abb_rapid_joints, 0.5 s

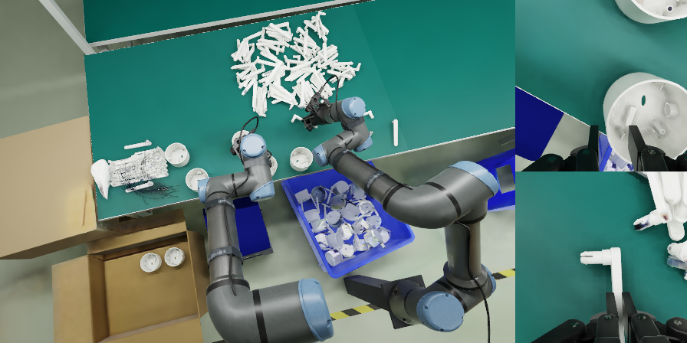R joints -71 -137 -83 -23 104 -26, 796 -107 30, 34 36 -87, 73 -68 0, 7. L joints -91 -112 -100 -56 87 -35, 600 144 100, 4 -6 -100, 54 -84 7, 25. Camera 287 215 1231, 26 -6 -96, -21 -98 0
T_ROB_R: MoveAbsJ [-70.7,-136.8,-82.9,-23.2,103.7,-25.7], vmax, fine, tool0;
T_ROB_R: g_MoveTo 7.0;
T_ROB_L: MoveAbsJ [-90.9,-112.4,-99.6,-55.7,86.8,-34.8], vmax, fine, tool0;
T_ROB_L: g_MoveTo 25.1;

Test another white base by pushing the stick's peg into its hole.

T_ROB_R: g_MoveTo 0.0;
T_ROB_L: MoveAbsJ [-90.9,-116.1,-102.3,-49.4,86.8,-33.3], vmax, fine, tool0;
T_ROB_L: g_MoveTo 24.6;
